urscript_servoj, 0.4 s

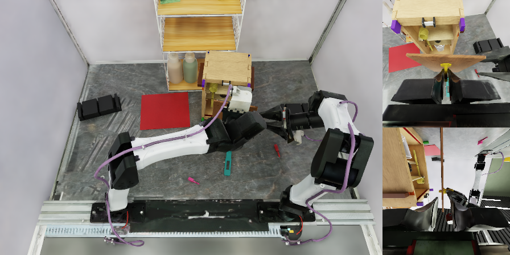R joints -18 92 66 -80 -60 73, 266 -213 207, 14 87 -48, -99 16 0, 34. L joints -72 110 100 -36 -53 -39, 268 -111 229, 89 -16 -43, -17 -99 0, 8. Camera -189 12 955, 50 2 -87, 0 -100 -3
servoj([-0.3213, 1.6014, 1.1519, -1.3920, -1.0413, 1.2796]) # right
rq_move(152) # right
servoj([-1.2567, 1.9185, 1.7540, -0.6358, -0.9294, -0.6765]) # left
rq_move(231) # left

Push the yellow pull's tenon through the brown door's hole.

servoj([-0.3310, 1.6002, 1.1566, -1.4014, -1.0316, 1.2762]) # right
rq_move(149) # right
rq_move(255) # left
